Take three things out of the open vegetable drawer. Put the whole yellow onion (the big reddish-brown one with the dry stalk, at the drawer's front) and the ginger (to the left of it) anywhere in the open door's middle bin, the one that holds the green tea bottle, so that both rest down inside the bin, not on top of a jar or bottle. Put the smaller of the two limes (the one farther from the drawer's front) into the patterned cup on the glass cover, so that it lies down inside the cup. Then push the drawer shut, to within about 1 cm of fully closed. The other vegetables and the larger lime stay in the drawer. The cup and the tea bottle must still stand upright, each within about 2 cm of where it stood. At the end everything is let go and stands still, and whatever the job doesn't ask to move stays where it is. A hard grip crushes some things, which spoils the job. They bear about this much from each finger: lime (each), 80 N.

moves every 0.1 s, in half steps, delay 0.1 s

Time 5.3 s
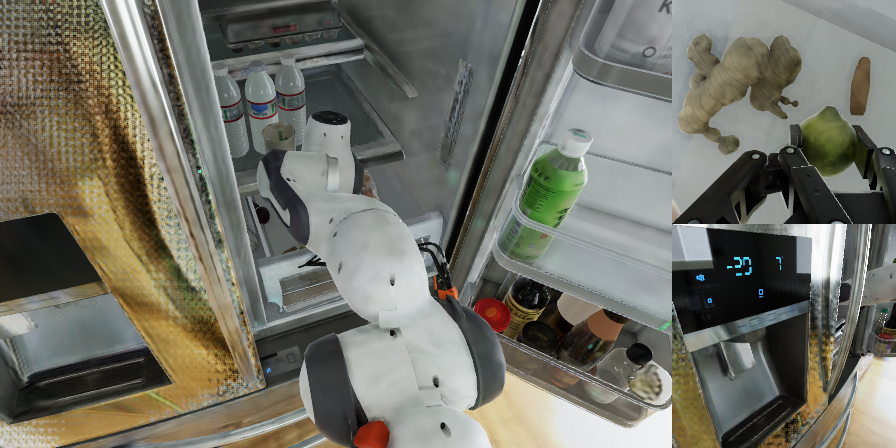C548 R486699407485599493433495574038e520613295

R502504501501500498462
R502504501501500498462
R502502501501500498462
hold
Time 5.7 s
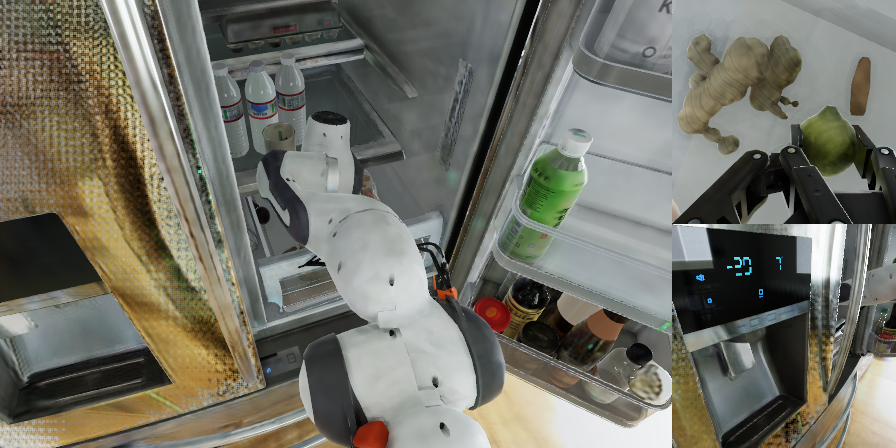C548 R486699407485599493433495574038e520613295

hold
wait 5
R505486498505492503490
R511468496512486503490
R516440490522472506490
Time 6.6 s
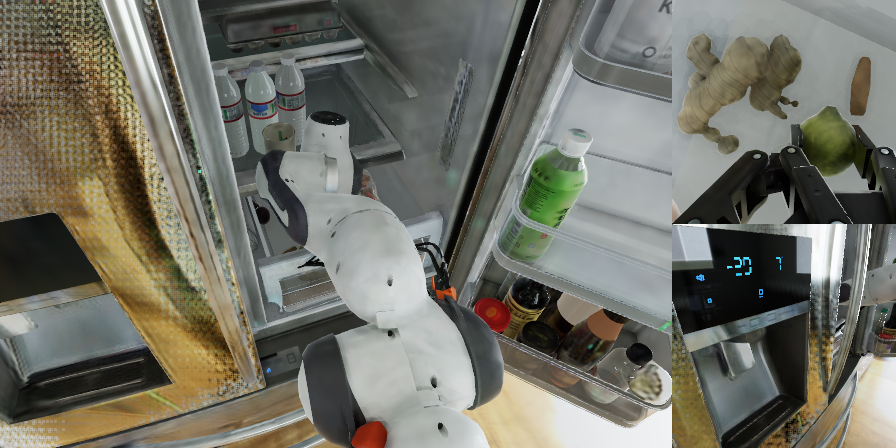C548 R486699408485599494432494573038e520611294

R522412477528460506490
R522380466532450506490
R519356458537444506490
R511334457542436504490
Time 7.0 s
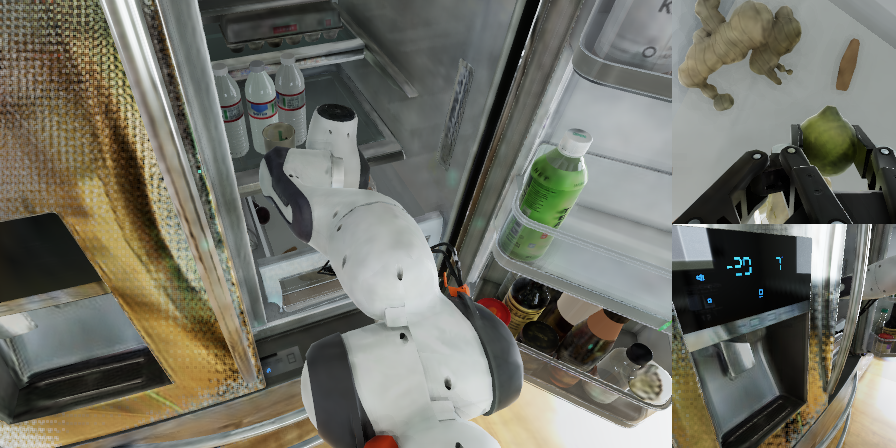C548 R489687411483598508420482557038e522602289

R504322458546430501490
R497314463549426499490
R492312470550424497490
R487316481551424495490
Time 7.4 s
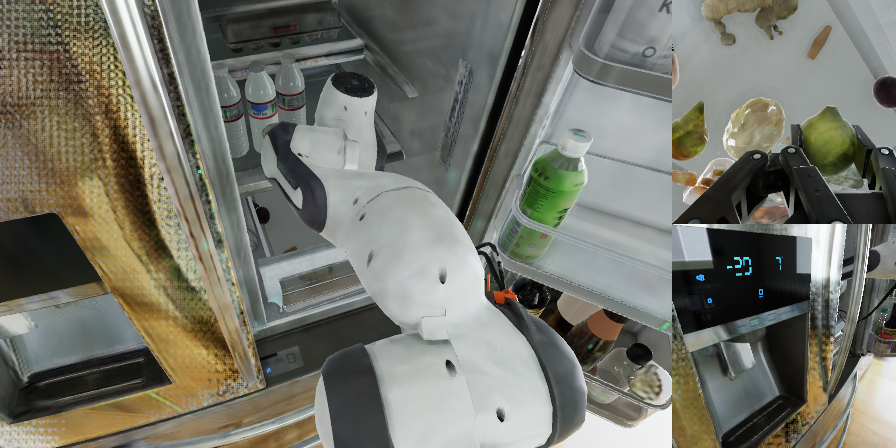C548 R490661412478594525407472523038e526588278

R483322490554424492490
R475338502553428489490
R469354510552430489490
R458382518547436489490
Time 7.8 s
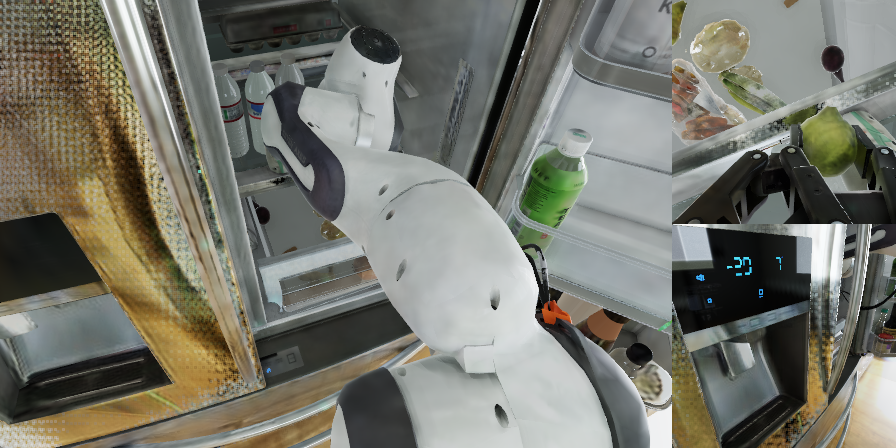C548 R488636414470587540405474484038e529582271

R453400531543442489490
R448424542540448490490
R443442551537454491490
R445462552532460493490
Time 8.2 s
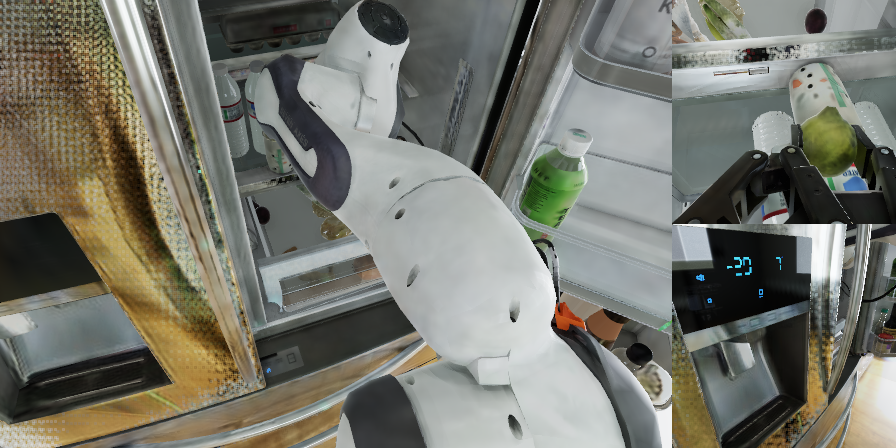C548 R483624418463580547411484458038e529581271

R448474551528466493490
R463480538520476496490
R475480526514484498490
R484480515512488499490
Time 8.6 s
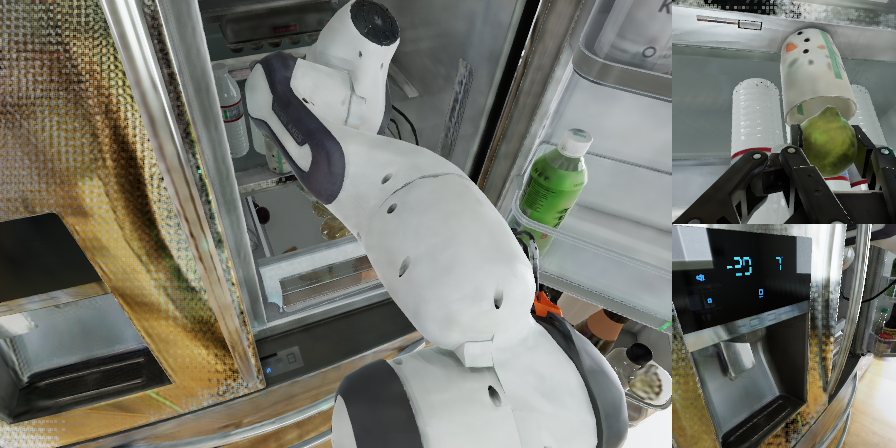C548 R478623424460577550415490447038e528585275

R486478507509490500490
R486478502509490500490
R486478502507492499490
R488482501506494501490
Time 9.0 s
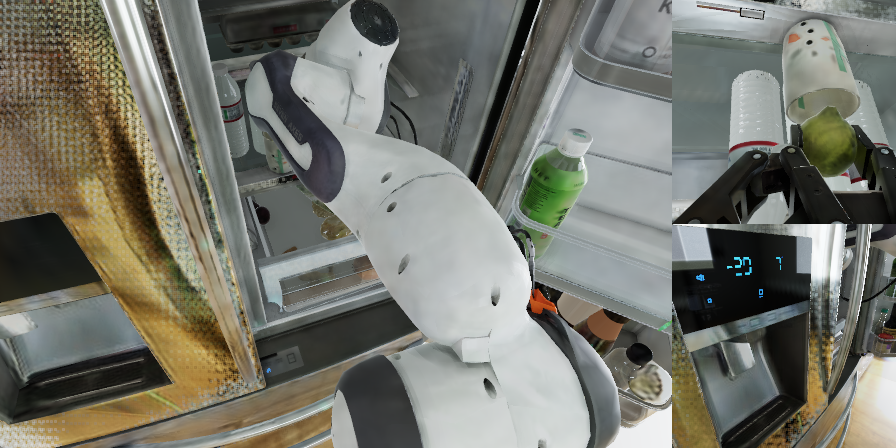C548 R477622425459576551417492445038e528585276

R496490500
hold
hold
hold
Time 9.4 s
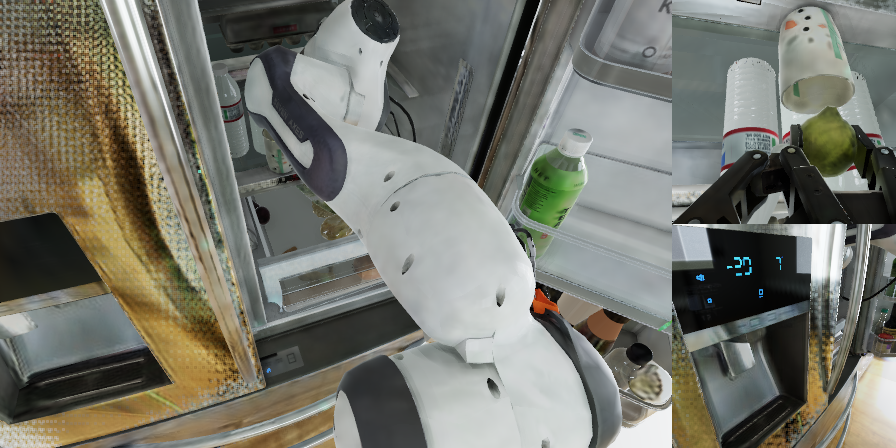C548 R476620425458575551418493444038e529585276

R498504499
R497504497
R499502497
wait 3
R490506508506494496490
R480512519511488494490
R474520523513486495490
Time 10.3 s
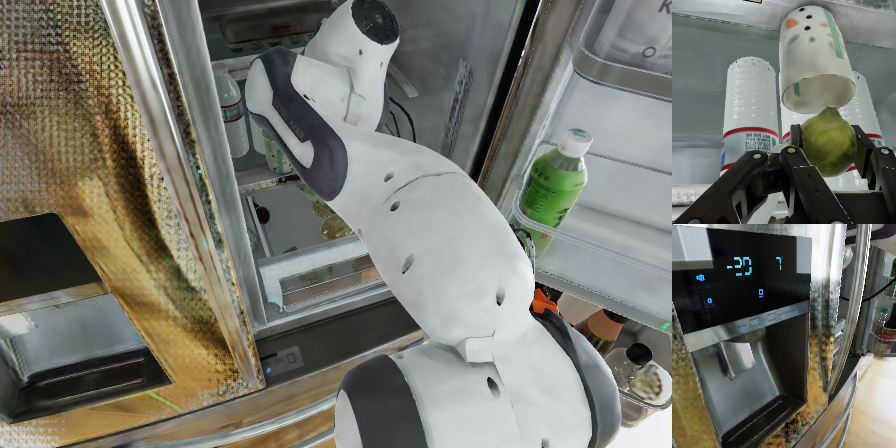C548 R476621426458574552419495442038e529586277

R473528525513486495490
R481530522508490497490
R488530516505494498490
R493524510
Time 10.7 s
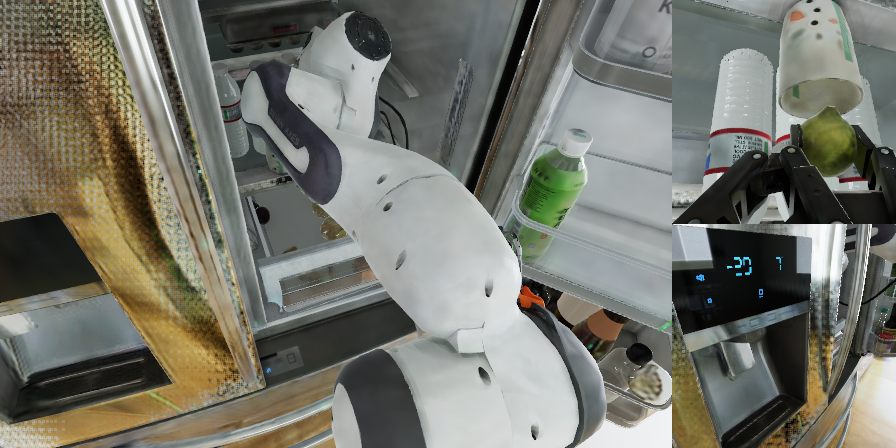C548 R473626428456573553422499437038e528588279

R495520506
R495516502
R496516498
R496510498
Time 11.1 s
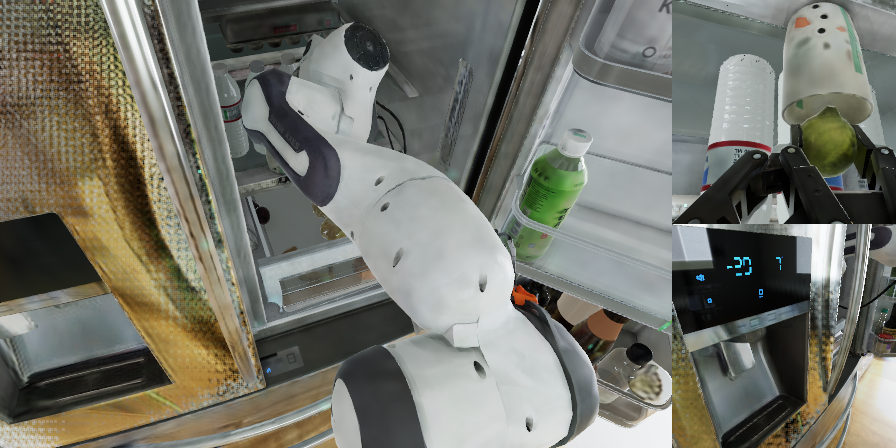C548 R472628430456572554422499437038e528589280

R497506497
R499502497501498498518
R499500497500498500518
R499500497500498500518
